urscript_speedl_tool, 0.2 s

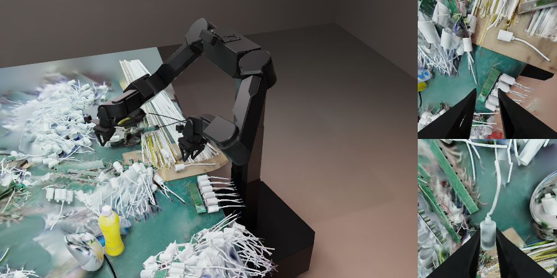R -465 1119 1608, -19 98 -7, 33 13 93, 25. L -82 1062 1418, -22 98 -1, 77 18 62, 39. Base. Camera 1217, 0 56 83, 100 0 0

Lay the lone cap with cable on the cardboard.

speedl(in_tool([-0.099, -0.023, -0.038, 0.05, -0.12, -0.42]), a=5) # right
rq_move(206) # right
speedl(in_tool([0.000, 0.000, 0.000, 0.00, 0.00, 0.00]), a=5) # left
rq_move(153) # left
set_base([0.000, 0.000, 0.00])
